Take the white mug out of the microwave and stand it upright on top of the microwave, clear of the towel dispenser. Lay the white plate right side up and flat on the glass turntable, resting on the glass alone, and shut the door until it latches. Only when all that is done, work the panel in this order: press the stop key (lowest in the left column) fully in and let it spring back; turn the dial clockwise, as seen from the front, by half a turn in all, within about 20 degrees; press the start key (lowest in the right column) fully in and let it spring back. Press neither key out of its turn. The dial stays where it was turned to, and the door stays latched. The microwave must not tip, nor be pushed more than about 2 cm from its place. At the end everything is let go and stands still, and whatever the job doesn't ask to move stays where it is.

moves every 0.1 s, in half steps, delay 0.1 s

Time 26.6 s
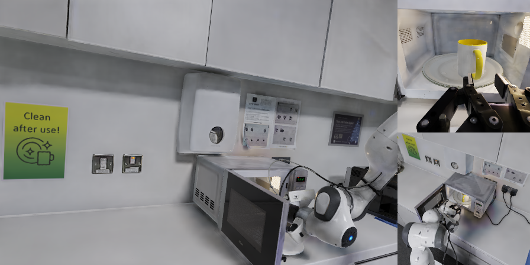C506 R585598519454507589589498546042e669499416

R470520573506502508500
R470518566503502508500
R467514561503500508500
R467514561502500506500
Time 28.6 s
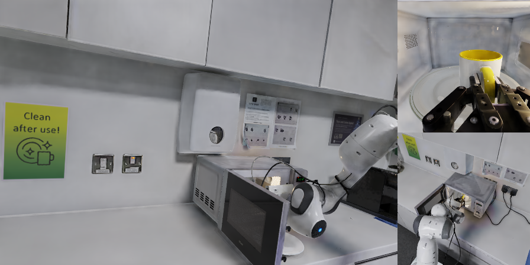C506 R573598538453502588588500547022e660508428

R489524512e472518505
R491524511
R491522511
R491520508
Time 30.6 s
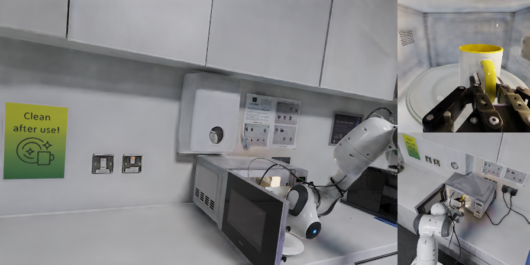C506 R571601540455503589589501545022e656511429

R502502496
R502502496
R502502496
R502502496
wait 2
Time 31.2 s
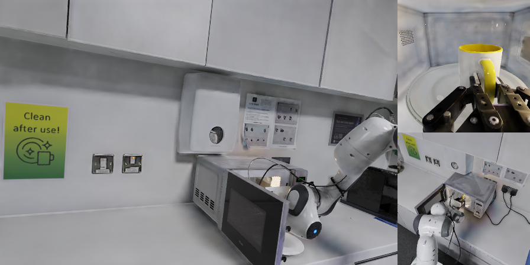C506 R571601540455503589589501545022e656511429

hold
hold
hold
R498500501502500499478
R498500501502500499478
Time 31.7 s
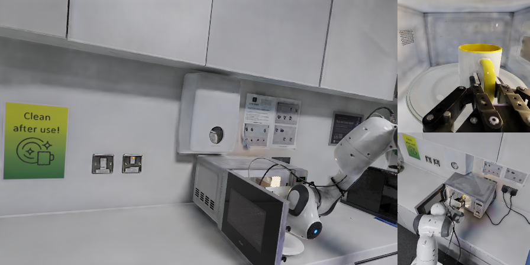C506 R571601540455503589589501545020e657510429

R498500501502500499480
R498500501502500499486
R498500501502500499486
R498500501502500499486
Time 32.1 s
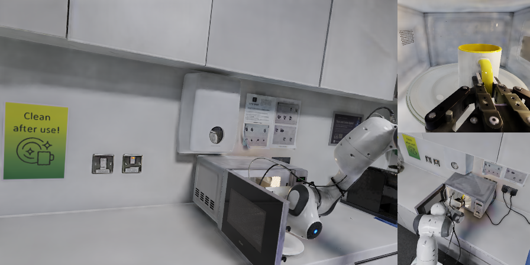C506 R571601540455503589589500545014e657510429

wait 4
R498488501
R497478502
R498468504
R498456504
R496448505
R497440507
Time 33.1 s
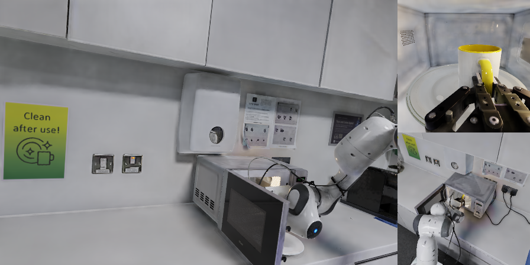C506 R571600539455503589589499546014e657510429

R497450507
R500460507
R501472509
R501478509
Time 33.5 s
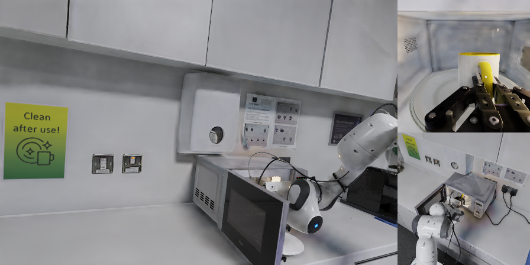C506 R571596539454503589589499546014e658508427

R503480508
R503480508
R501480509
R500484507
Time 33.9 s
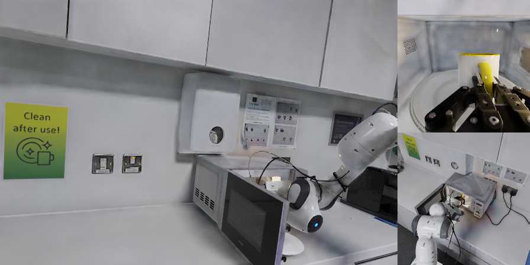C506 R571594540455503589589500546014e659508427

R499490506
hold
hold
R500504500
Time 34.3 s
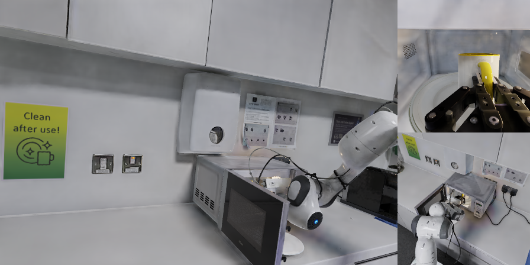C506 R571593540455503589589500545014e659507426

R500504500
R500504500
R500504500
R500504500
R498504501
R498504501
R498504501
R498504501
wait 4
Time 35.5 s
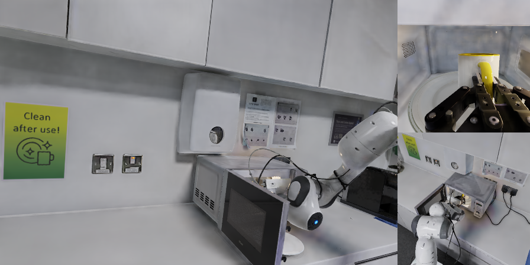C506 R571593540455503589589500545014e659508427

hold
R500508500
R499518498
R501524497
R501526494
R499518496
R503518493
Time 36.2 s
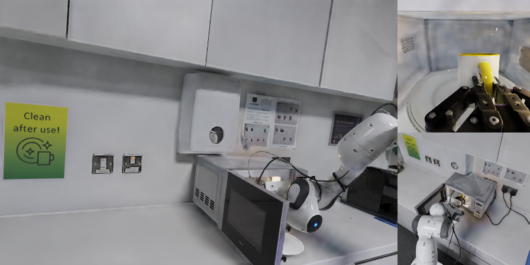C506 R571596540455503589589499545014e658509427

R503522491
R503524491
R507530488
R507536486
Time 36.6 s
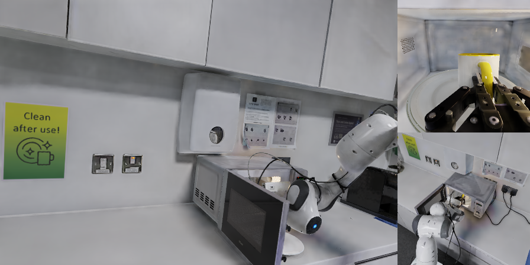C506 R571596540455502589589499545014e658509428

R507538486
R507536486497498502514
R507534486496498501508e487504495
R509532484496498501508e488504493
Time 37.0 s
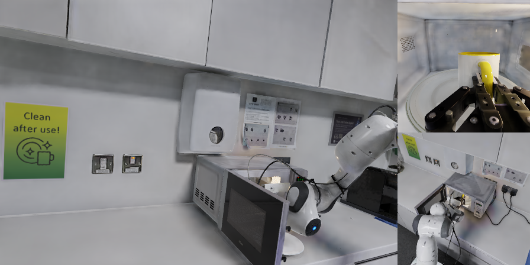C506 R571597540455502589589499545021e657510428

R507526486
R507522486
R507518488
R504510492
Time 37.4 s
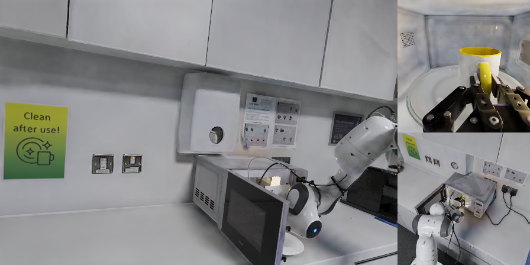C506 R571600539455503589589500545022e656510428

R502504496
hold
hold
hold
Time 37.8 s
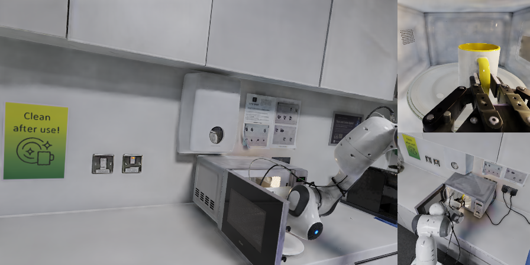C506 R572601539455503589589500545022e656510428

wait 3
R497500502
R495500503
R493500507
R492500510
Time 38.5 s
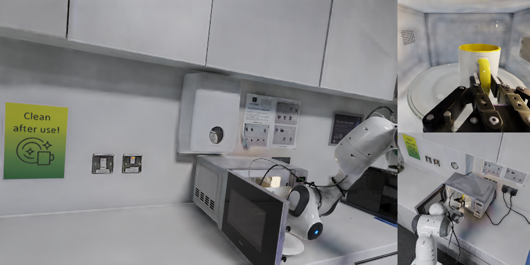C506 R572601539455503589589500545022e656510428

R490500514
R490500517
R488500518
R487502521
R488504518500500500478
R488506515498500501478e486512505
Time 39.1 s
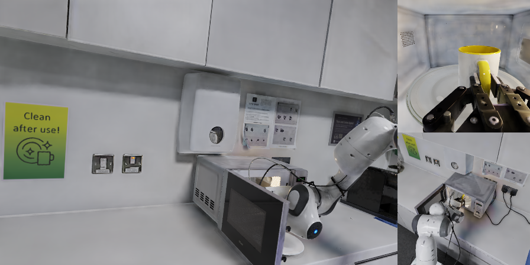C506 R571600540455502589589500545020e655510428

R490506514498500501480
R489506512497500499486
R491506511497500499486
R491506511497500499486
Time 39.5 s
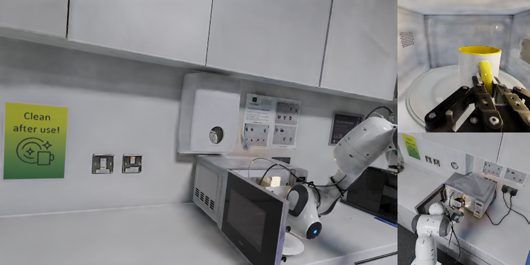C506 R571600540455502589589500545015e655511428

R491506511
R493506507
R495506503
R498506501
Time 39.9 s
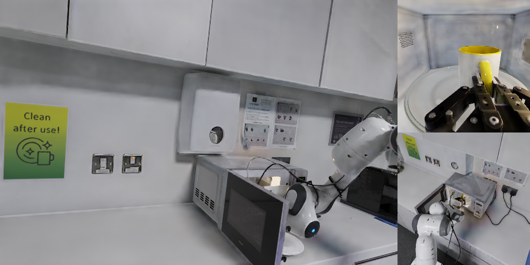C506 R570600542455502589589500545015e654511428

R500496500
R502484499
R502474499
R502464499
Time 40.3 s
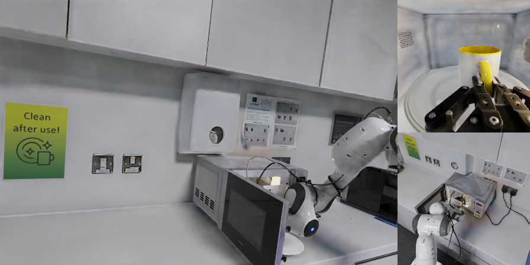C506 R569600542454503589589501546015e654512428

R503454498
R503444498
R505446497
R508448497506502501490
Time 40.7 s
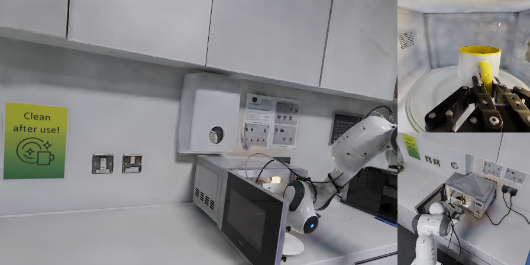C506 R569599542454506589589501546015e654511428

R509452496507502500490
R509456496507502500490
R509458496507502500490
R509458496507502500490
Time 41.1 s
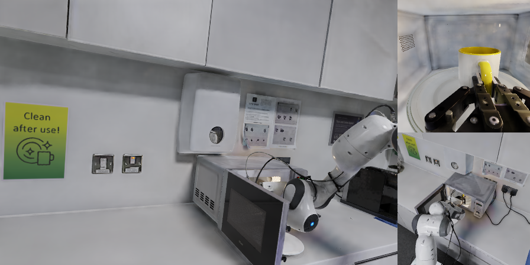C506 R569598543454505589589502546015e655510427

R509462496507502500490
R509472496
R510486493
R508498494
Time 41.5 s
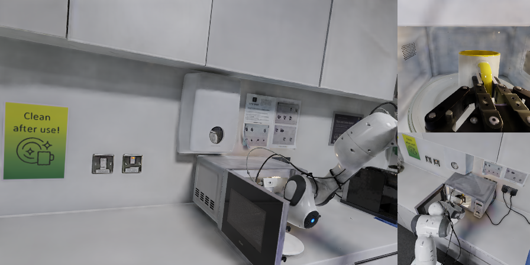C506 R569592542454503589589500546015e656509426

R508504497
R503504501
hold
hold
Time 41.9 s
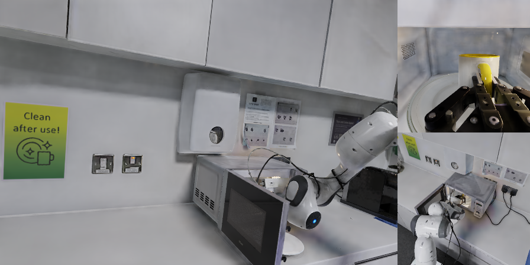C506 R570593542454503589589500546015e657508426

R497500502
R496502501
R496502501
R496502501
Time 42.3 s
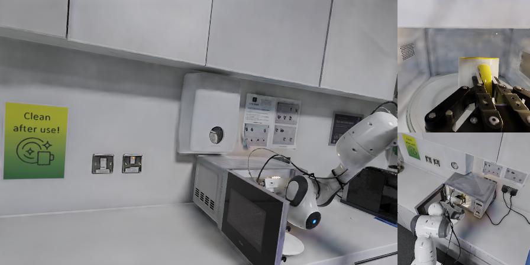C506 R570593542455502589589500545015e657508426

R497502502
R497502502
R498502504
R498502504
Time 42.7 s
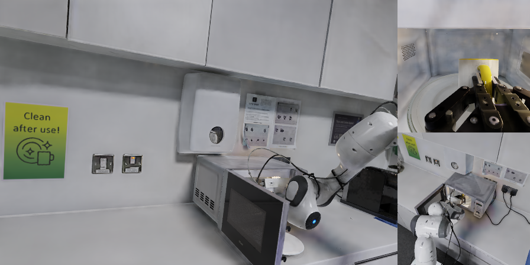C506 R570593542455502589589500545015e657508426

R498502504
R498502504
R498502504
R501510494
R505516487
R509524477
R516530470
R518534466
R519540463
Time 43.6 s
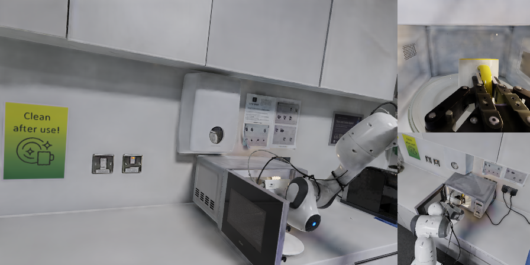C506 R570593540455500589589500545015e657509426

R520542462494500499490
R520544462493500497490
R520544462493498497490
R520542462494498499490
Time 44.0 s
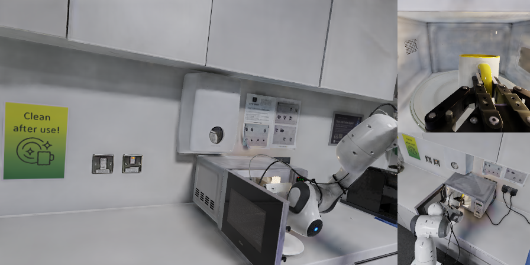C506 R571596538455500589589499545015e656509425

R517536469494498499522
R515528473493498500522
R511524478494498502522
R511518480494500502514
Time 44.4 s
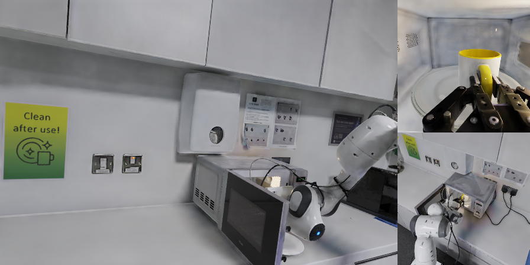C506 R572599536455501589589498545026e656509425

R509516482494500502505
R509516482494498502500
R509512484
R508506490
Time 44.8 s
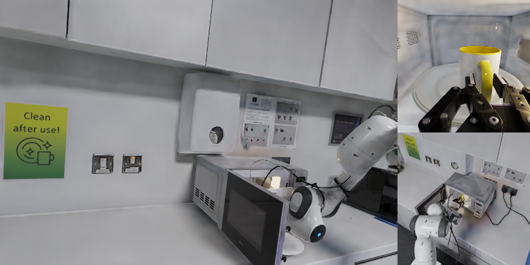C506 R573601535455502589589499545036e656509425

R505500494
R503496498
R500496500
hold
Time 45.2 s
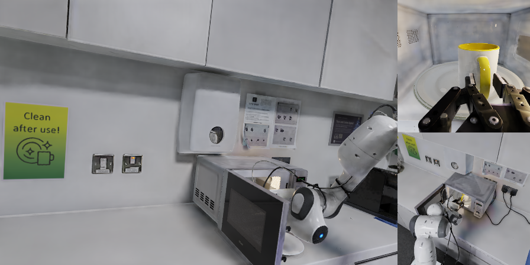C506 R574601534455503589589501545036e657508424

R498490501492498496540
R497482502484498491540
R495470503478500489540
R496458508475500485540
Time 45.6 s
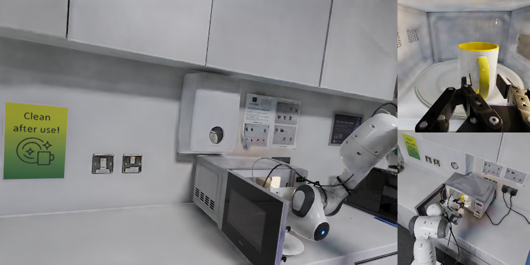C506 R574600533454509588589502546055e659506423

R495460511478502486532
R496468512481502486523
R496484512488502489515
R496498512493502490506
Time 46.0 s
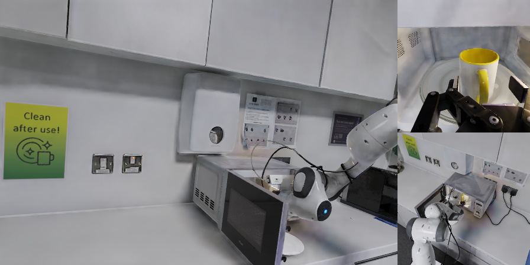C506 R574593532454520587589503546088e663503420

R496506512497502492500
R497508514498502494500
R496508515498502494500
R496508515498502494500
